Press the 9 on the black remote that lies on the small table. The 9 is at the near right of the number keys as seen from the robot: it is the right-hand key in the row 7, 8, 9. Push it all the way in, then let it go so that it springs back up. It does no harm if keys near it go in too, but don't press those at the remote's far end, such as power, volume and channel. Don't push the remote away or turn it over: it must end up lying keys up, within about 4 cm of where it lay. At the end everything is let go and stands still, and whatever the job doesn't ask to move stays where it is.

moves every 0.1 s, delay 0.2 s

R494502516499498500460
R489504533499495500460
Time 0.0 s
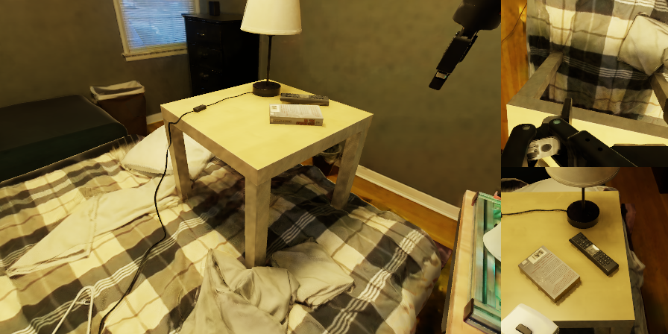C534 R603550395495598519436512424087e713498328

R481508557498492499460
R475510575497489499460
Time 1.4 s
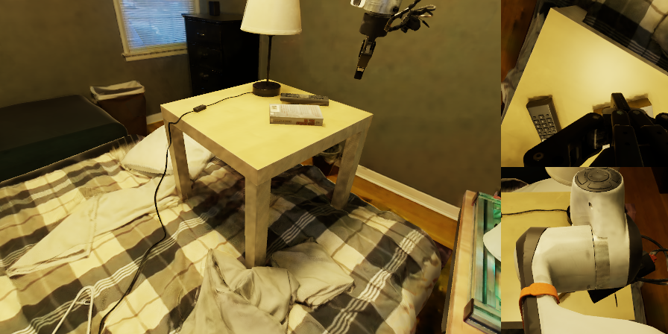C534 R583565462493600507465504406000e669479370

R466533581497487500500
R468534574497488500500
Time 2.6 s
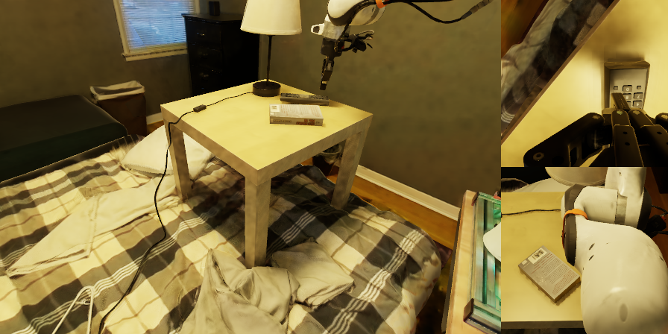C534 R569587500494600502482501402000e640496401

R498495502
R498496502
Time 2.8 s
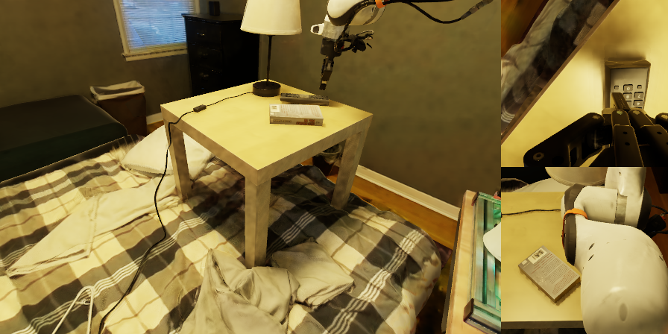C534 R569586500494600502482501402000e640496401

R498497502
R499498502
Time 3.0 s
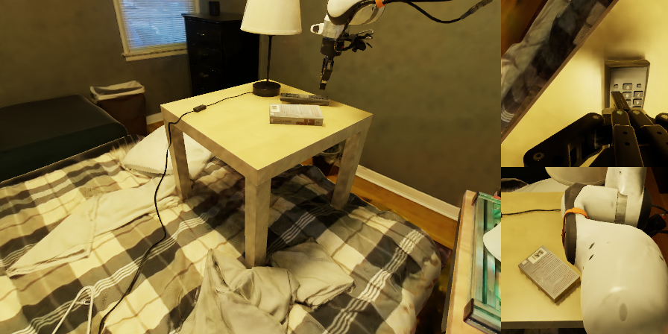C534 R569586500494600501482500402000e640496401

hold
hold
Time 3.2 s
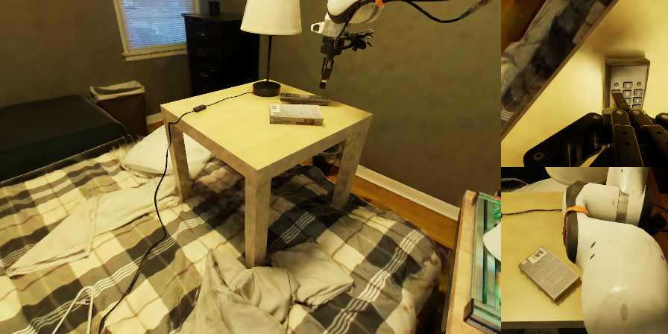C534 R569585500493600501483500402000e640496401

hold
hold
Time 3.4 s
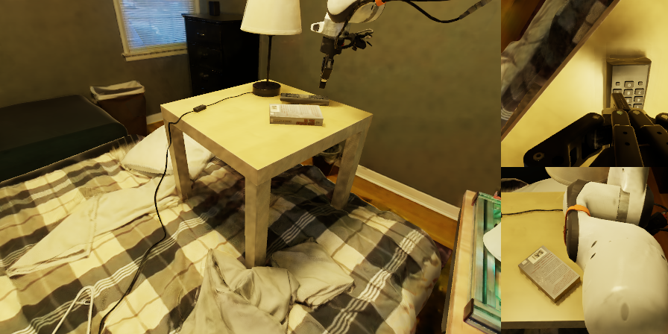C534 R569585501493600501483499401000e639497402

hold
hold
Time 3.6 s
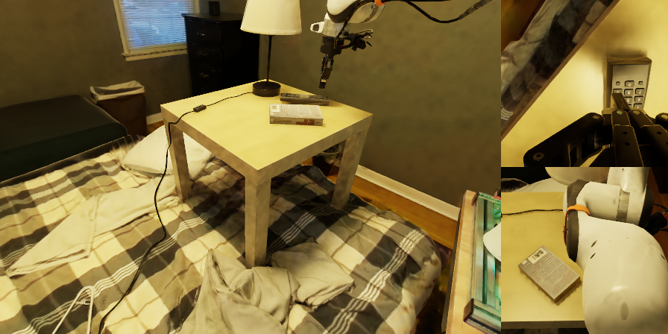C534 R569585501493600501483499401000e639497402

hold
R498501499
R496503498
R495503498
R495505499
R494507500
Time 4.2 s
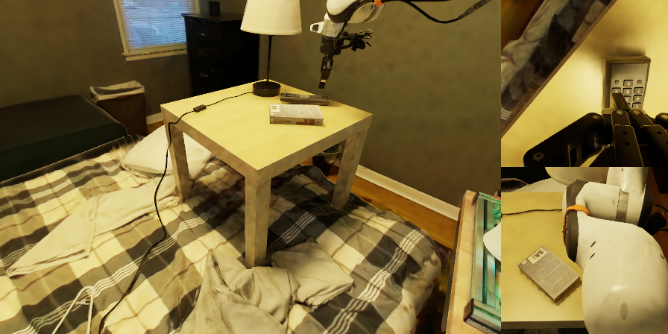C534 R568586500493600500484499401000e639497402

R495506500
R494507501
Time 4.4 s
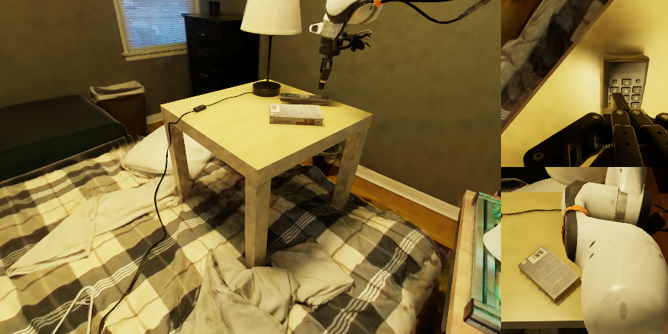C534 R568586500493600500484499401000e639497402

R494508501
R495506502
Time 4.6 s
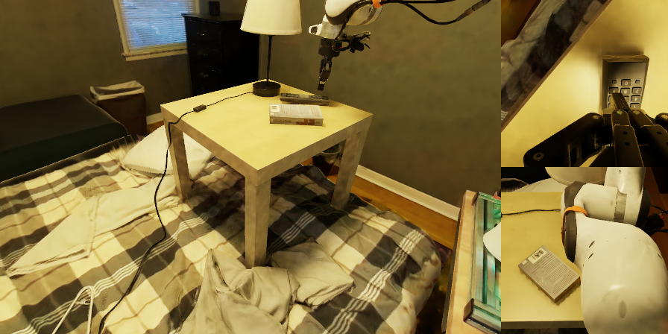C534 R567587499493600499484498401000e639497402

R495507503
R496508503
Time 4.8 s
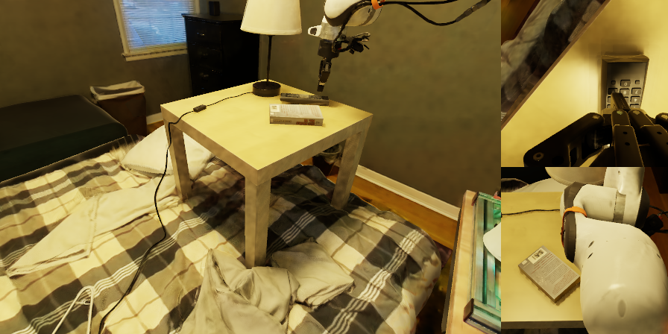C534 R567588499493600499484498401000e638498402

R496508504502502501500
R496510504503502501500
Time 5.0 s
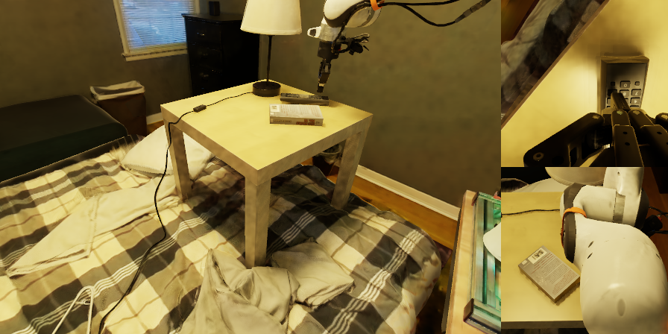C534 R567589499494600499484498401000e638498403

R496511504503502501500
R496510503503502501500
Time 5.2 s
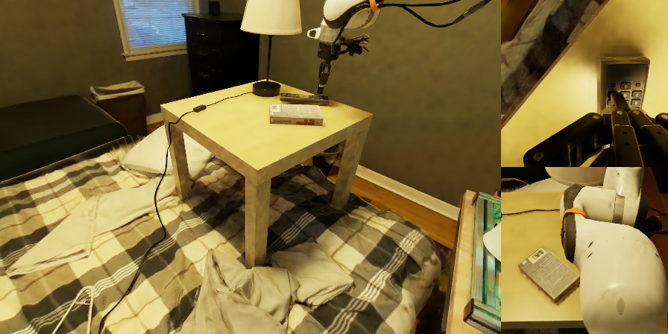C534 R567590499494600498484497401000e638498403

R497511502502502501500
R498511501502502501500
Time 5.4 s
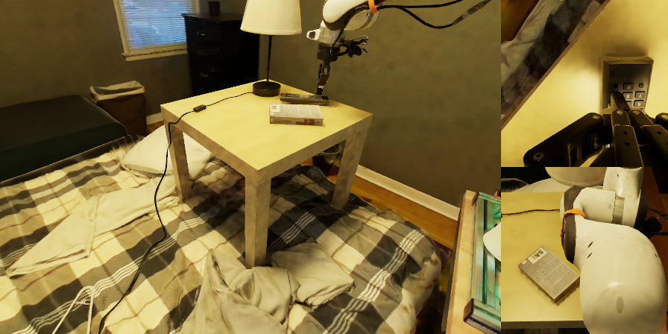C534 R567591499494600499484498401000e638499403

R498510501502502501500
R498513501502502501500
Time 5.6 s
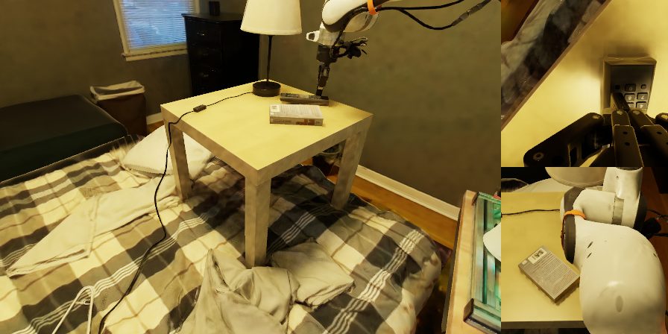C534 R567592500494600499484498401000e637499404

R498516501502502501500
R499517500502502501500
R499520500502502501500
R499523500502502501500
R499524499502502501500
R500500500500500500500
hold
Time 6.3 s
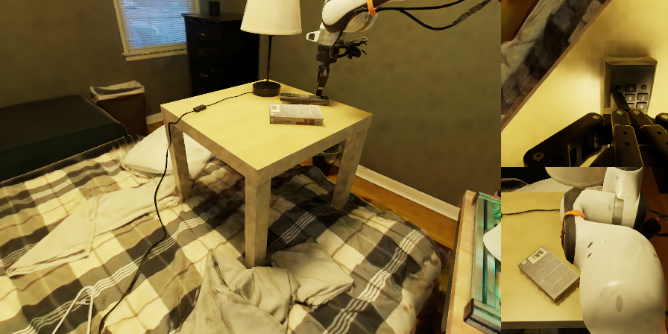C534 R567592500494600499484498401000e637499404

hold
hold
R500492500
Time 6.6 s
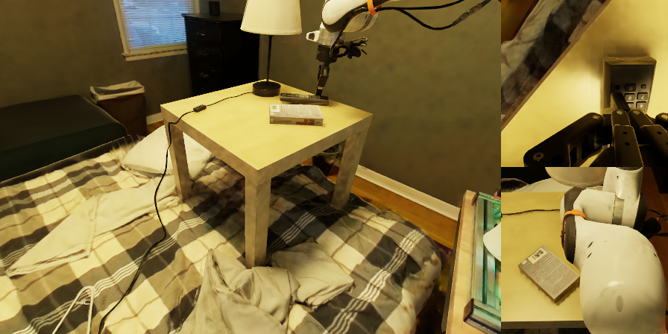C534 R566592500494600499484498401000e637499404

R500483500
R502466500500500500540
R503451500500500500540
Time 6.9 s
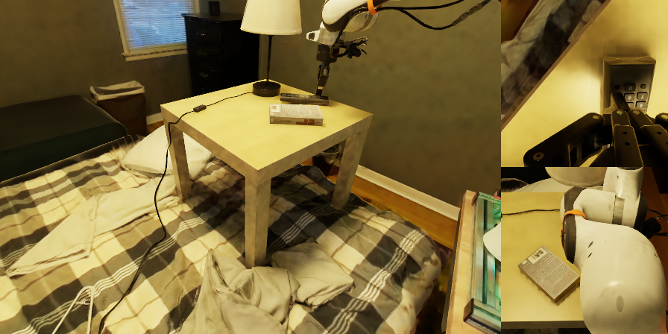C534 R566591500494600499484498401000e637499404

R511441498501500500540
R517436496501500500540
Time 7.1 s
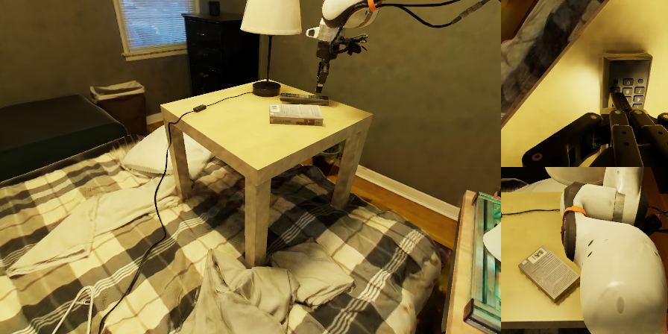C534 R566588500494600498485497401007e638499404

R522444495501500499540
R525453495501500499540
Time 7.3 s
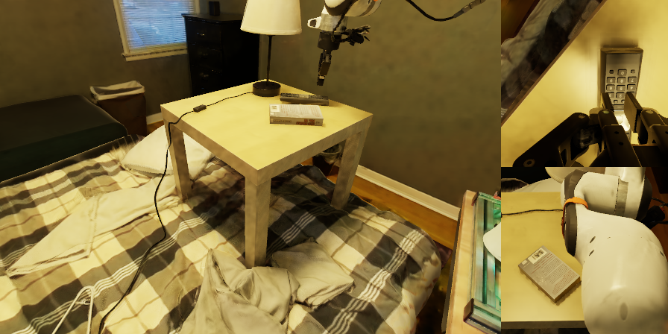C534 R567579500493600498485497401024e639497403

R520471497501500498540
R515486499501500498540
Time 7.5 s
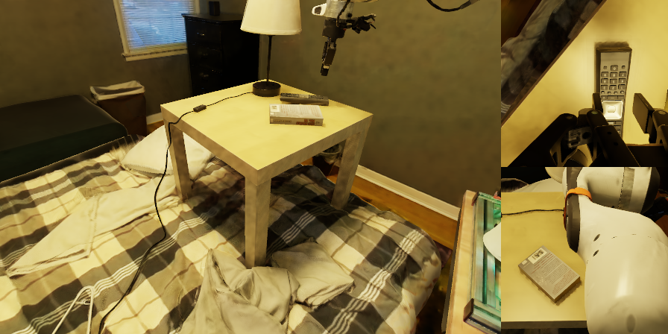C534 R569571499492600498484497401041e641495401

R510495499502500497534
R507500500502500497525
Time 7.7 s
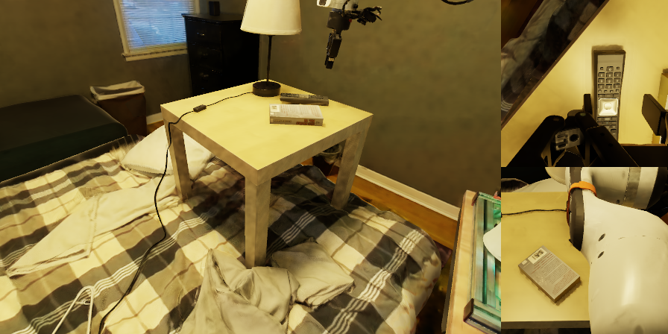C534 R571566499492600498484496401058e643494400

R506500500502500497516
R506500500502500498508
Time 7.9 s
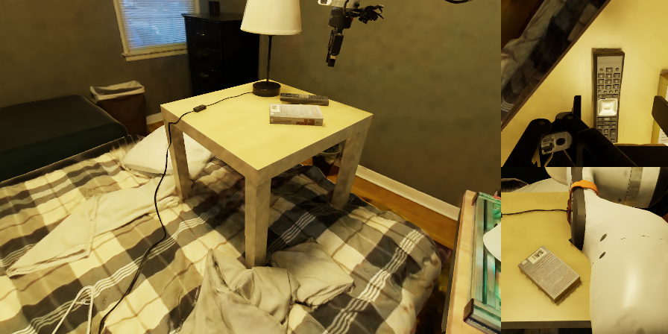C534 R572565499492600498484496401075e643493400

R505500499
R503500498
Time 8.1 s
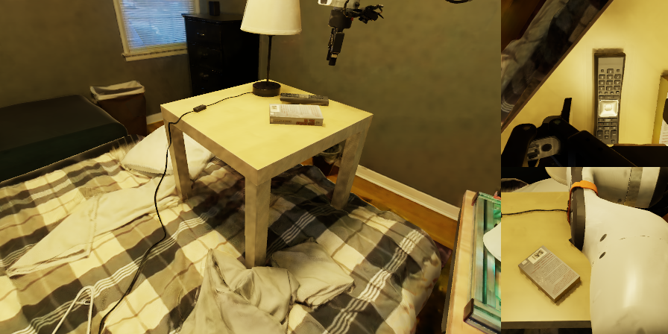C534 R572565499492600498484497401087e643493400

R502500497
R501499497
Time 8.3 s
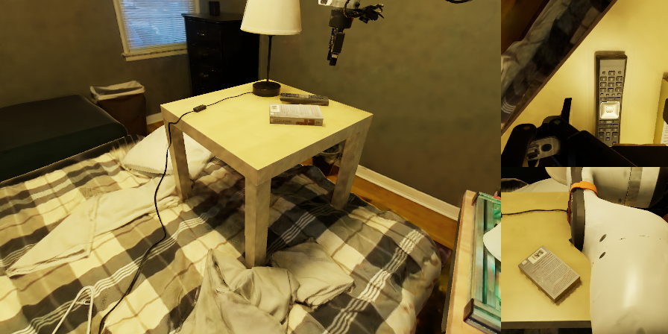C534 R573565499493600499484497401087e643493400

R501499498
hold
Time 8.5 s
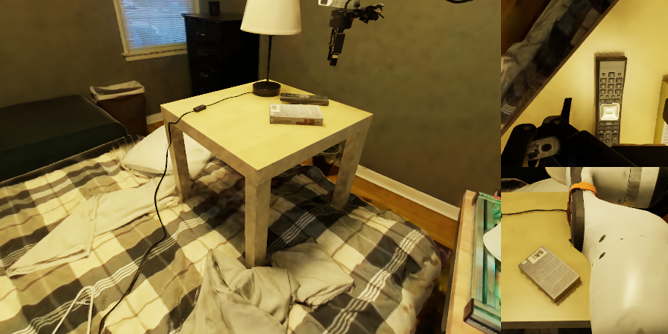C534 R573566499494600499485498401087e644493399

hold
R499500502
